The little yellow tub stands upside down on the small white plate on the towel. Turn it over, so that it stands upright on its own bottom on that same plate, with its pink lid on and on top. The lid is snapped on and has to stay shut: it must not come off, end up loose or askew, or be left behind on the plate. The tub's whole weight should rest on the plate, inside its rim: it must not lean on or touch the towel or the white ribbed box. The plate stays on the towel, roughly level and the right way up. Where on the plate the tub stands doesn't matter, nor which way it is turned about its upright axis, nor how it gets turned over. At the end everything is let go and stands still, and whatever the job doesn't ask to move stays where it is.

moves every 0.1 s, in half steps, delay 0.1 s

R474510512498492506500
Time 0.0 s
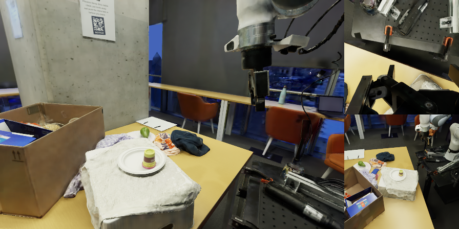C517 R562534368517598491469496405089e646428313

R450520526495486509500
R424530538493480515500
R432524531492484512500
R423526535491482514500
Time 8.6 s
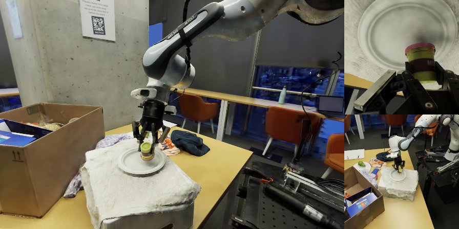C517 R478578381488593465596502471041e578461350

R497504510555504478490
R492506509554504480490
R489506509554506480490
R488508511555506481490
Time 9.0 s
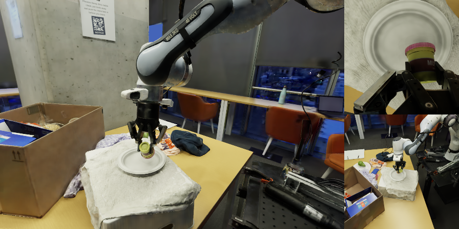C517 R478578381497600491596500472041e576458340

R487508512555506481490
R484510513557504482490
R480514514557504482490
R476520516558504484490
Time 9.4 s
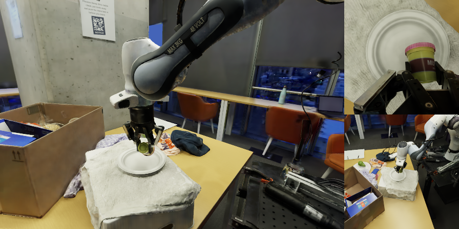C517 R478576382506598517596499471041e573458331

R475524518558504484490
R472524518560504482490
R470522520560504482490
R469518521562506482490
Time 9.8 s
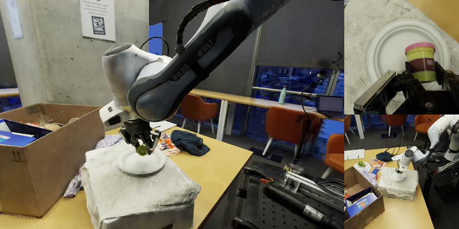C517 R477578382513590541596499472041e569462321

R468516520562506482490
R468514520564504483490
R469514518564504483490
R470512517552502489490
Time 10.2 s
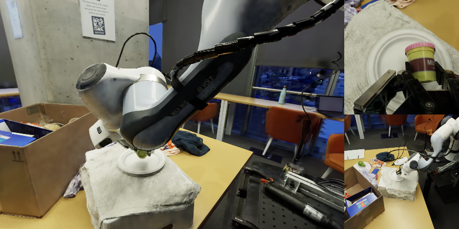C517 R477579383521575562595497470041e564470313

R470510514536502494490
R471506515524502499490
R476500516517504501490
R478498513514504502490
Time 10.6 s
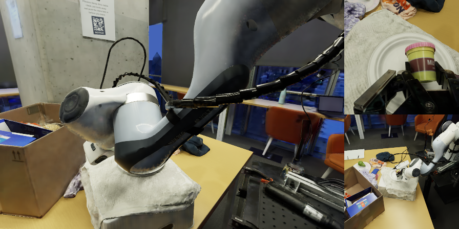C517 R476581384523568569596498471041e561476309

R479500509513504500490
R478504505510502501490
R476504501506500502490
R477500496
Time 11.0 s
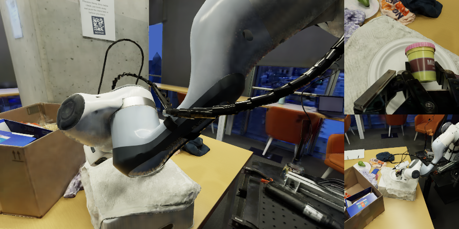C517 R476581386525564573595498469041e560479309

R483494496
R490492497
R497492497
R503496497
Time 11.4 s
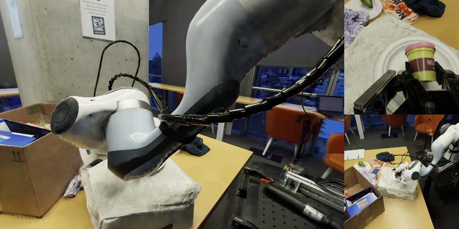C517 R473581386524564573595500469041e559481310

R505500497
R507500495
R505500497
R507498498
R507498498
R507498498
R507514498
R506530500496500502490
R504528498
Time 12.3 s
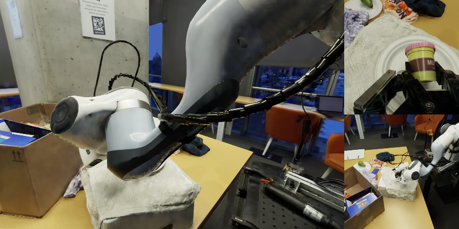C517 R474582385524564573595499469041e559481310

R499532502
R493534502
R490536502
R487536502
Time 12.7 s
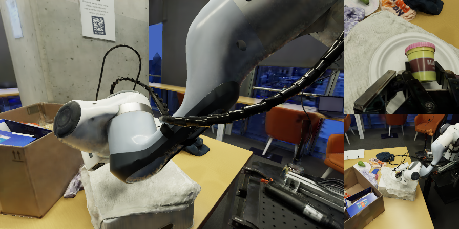C517 R475584385526565572595498468041e559481310

R486532504
R486528504
R485522506500498506518
R483518504500498506518
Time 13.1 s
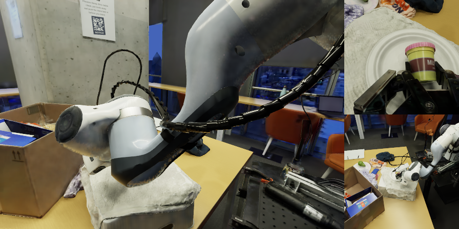C517 R475586385526565572595497468041e558482310

R483518504500498506518
R483516504500498506512
R485516506
R488512505
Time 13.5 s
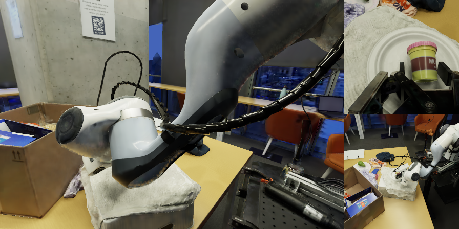C517 R474588385524566572595499469058e558483311

R490506505
R493500502
R496498502
hold
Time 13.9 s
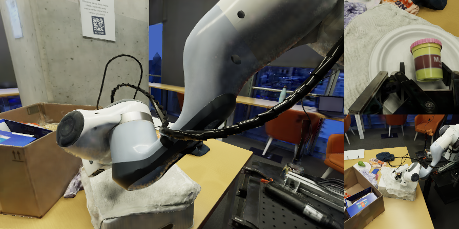C517 R473589385523565572595500469058e558484311

hold
hold
R503498497483500504510
R503496497465500510510
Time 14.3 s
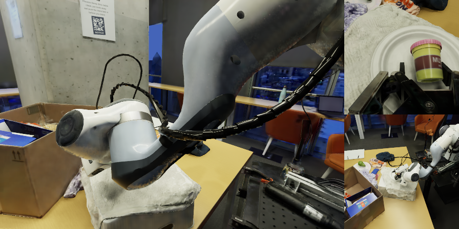C517 R473589385523566572595500469060e558484312

R505494494452500514508
R512486492442500513500
R517482486436498514500
R519480477435496515500
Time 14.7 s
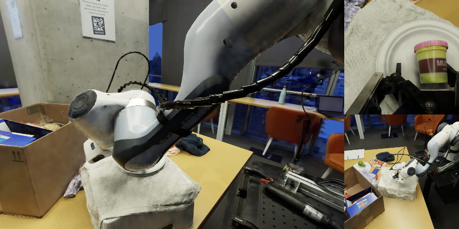C517 R471590388518581556595502468068e560479319

R520482470436494517500
R521484466437494515500
R521486463437494515500
R518488463439494516500
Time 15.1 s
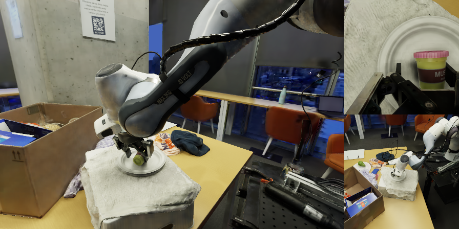C517 R471589388510595530594501466068e564472331

R514488465440492518500
R513488466440492518500
R513488466442492519500
R511488468442492519500
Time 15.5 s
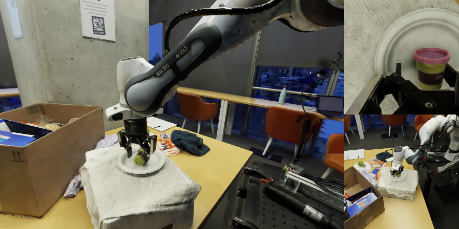C517 R471589386501600501594500466068e569469343

R511488468442492519500
R510488467442490519500
R507490467440490518500
R502496467442490519500
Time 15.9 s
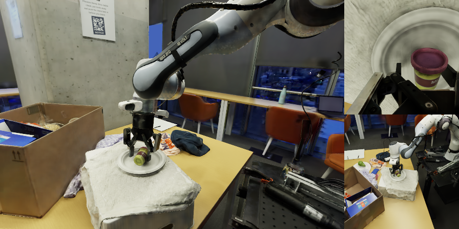C517 R473588385491596474594500466068e574470354

R495498472457490514500
R492498475474490509500
R489496473485490506500
R489490467490490505500
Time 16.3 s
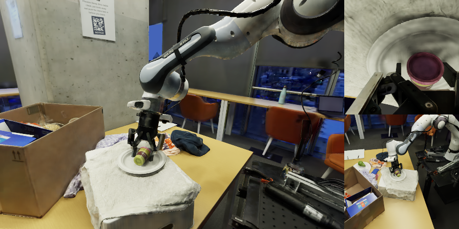C517 R474590386486591460594499466068e576473361

R490488468492490504500
R495488472493492502500
R498492480496494502500
R501496490
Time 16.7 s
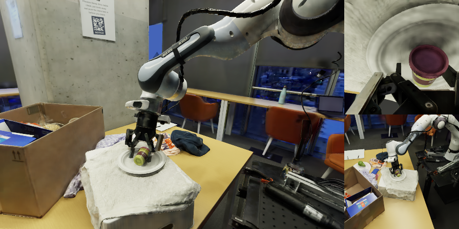C517 R472588382486589457595500468068e576474361

R502498494
R504500498
hold
hold
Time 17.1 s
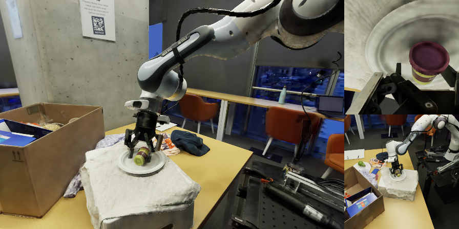C517 R472588382486589457595500469068e576474361

R506498502500500500490
R512496505500500500490
R512496505500500500460
R512496505501500498460
R510496503501500498460
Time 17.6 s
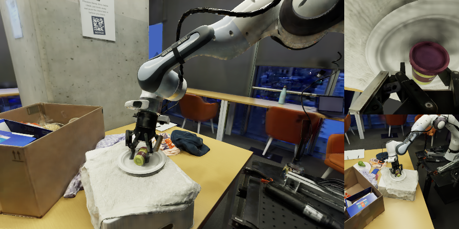C517 R472588382486589457595500470047e576474361

R510496503501500498460
R510496503501500498460
R510496503501500498460
R510496503501500498460
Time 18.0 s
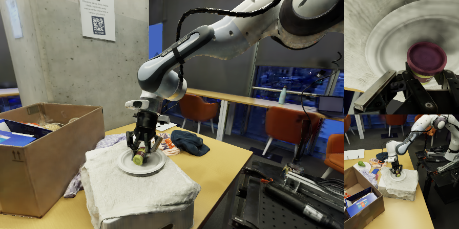C517 R472588382486589457595500470040e576474361

R510496503
R509496502
R506496500
R504496498
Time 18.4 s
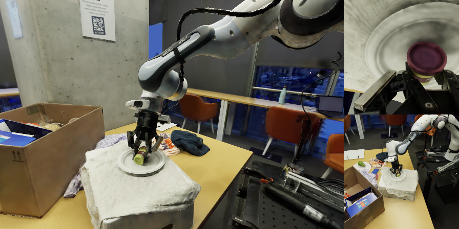C517 R473588383486589457595500469040e576473361

R503484497
R501472498
R502470501515500494490
R500472503530500489490
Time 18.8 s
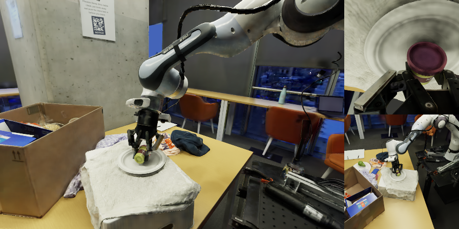C517 R473585383486589457595500470040e576471359

R502478504544502485490
R497484503554504483490
R495488503558504484490
R495492506560504485490
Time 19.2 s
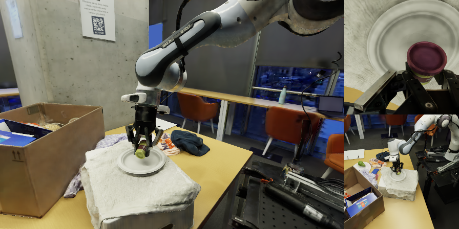C517 R474582383495597477596498472040e575466351

R495494509560506485490
R495496512558506487490
R492498512557504488490
R490498512559504489490
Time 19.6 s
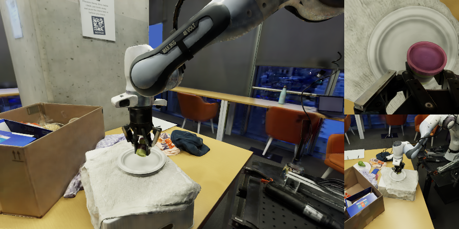C517 R476580384505600505596496471040e573462341

R487500510559504489490
R484500510557502491490
R481504507557502491490
R481508507559502489490
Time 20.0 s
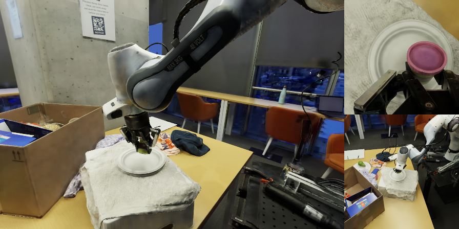C517 R477578385513594531595497470040e570463331

R481512507558502487490
R478516508558500487490
R469516508560500488490
R464514509562498489490
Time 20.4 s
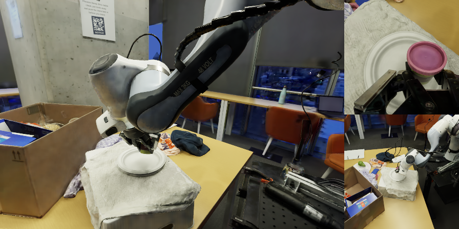C517 R479579386521582554595496469040e566466321

R461514509562498489490
R459516505563498490490
R456516502548498496490
R455514501533496502490
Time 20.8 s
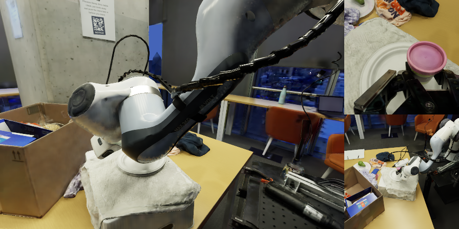C517 R480579387528563572595495468040e562474314

R456512499520496504490
R461506503513496506490
R463504500510496506490
R466506497509496505490
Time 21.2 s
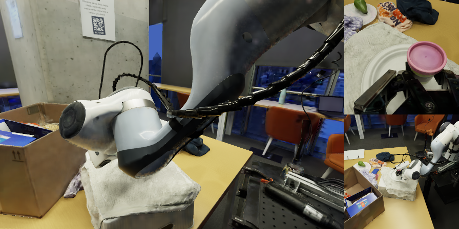C517 R478579388527559576595497468040e560479312

R470510493509498505490
R475510492505498504490
R484506491
R491502495
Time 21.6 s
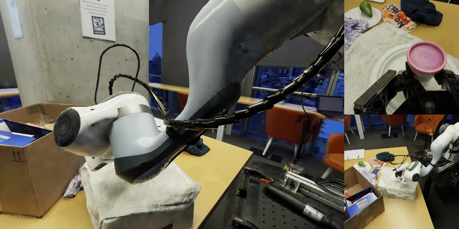C517 R475581388525557578595499469040e559481311

R498496499
R503494500
R504496501
R504498501
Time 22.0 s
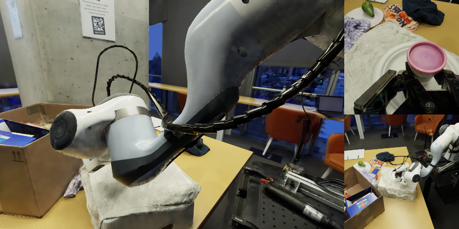C517 R474581388525557578595500469040e558482311

R504498501
R506498500
R504498498
R504498498
R503498497
R503498497
R504500498
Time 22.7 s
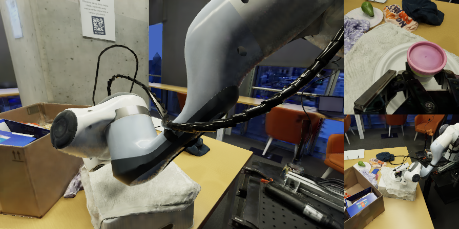C517 R474581388525557578595500469040e558482312

R504500498
R506500500
R506500500
R503500500
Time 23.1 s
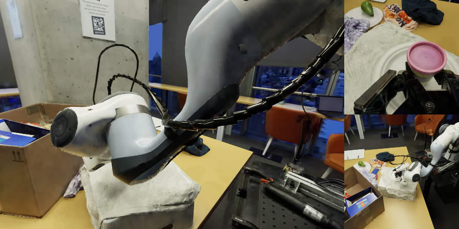C517 R475581387525558578595500469040e559482312

hold
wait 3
R497518500
R497536500
R497544500
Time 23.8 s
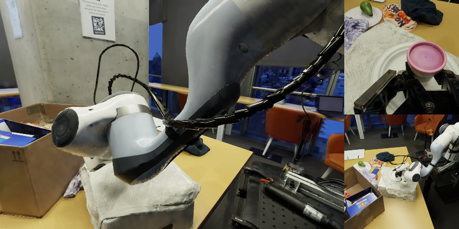C517 R475581387526558577595499469040e559482312

R495550503
R489546507
R488542508
R485532508
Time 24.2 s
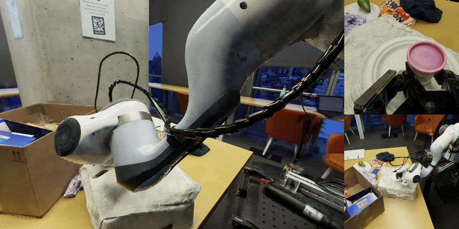C517 R477586386527558577595497470040e558483312

R482526509502500507490
R481520507502502507518
R481518507502502507518
R482518506502502507518
